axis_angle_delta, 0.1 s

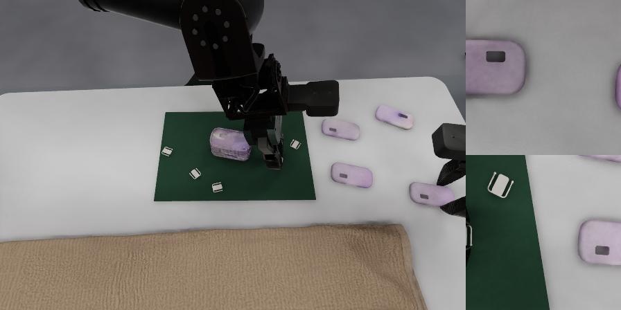R 442 85 18, 6 32 -94, 98 -19 0, 19. L 538 419 9, 0 0 -100, -97 23 0, 47. Camera 715 -23 559, -47 1 -88, 4 100 -1

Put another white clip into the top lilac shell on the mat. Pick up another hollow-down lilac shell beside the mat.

right position: 0.1 -0.1 0.3; rotation: -0.03 -0.04 -1.00 2.4; gripper: 1.4
left position: -0.1 -0.1 1.2; rotation: -0.09 -0.07 0.99 0.1; gripper: 3.9
